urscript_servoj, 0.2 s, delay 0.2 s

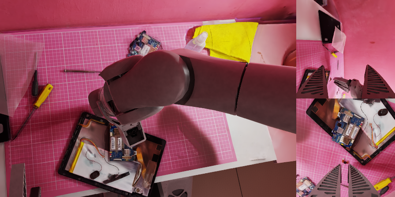R joints 24 3 -131 -72 -4 32 43, 519 78 46, 18 4 -98, -28 96 -1, 20. L joints 154 -17 -13 -164 -98 21 25, 360 254 180, 93 -2 -36, 36 -1 93, 119. Camera 370 124 739, 21 -21 -96, -16 -97 18
servoj([0.4147, 0.0495, -2.2947, -1.2647, -0.0691, 0.5544, 0.7533]) # right
rq_move(212) # right
servoj([2.6926, -0.3041, -0.2325, -2.8700, -1.7124, 0.3726, 0.4340]) # left
rq_move(2) # left

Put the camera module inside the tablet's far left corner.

servoj([0.3959, 0.0515, -2.2998, -1.2549, -0.0806, 0.5566, 0.7411]) # right
rq_move(210) # right
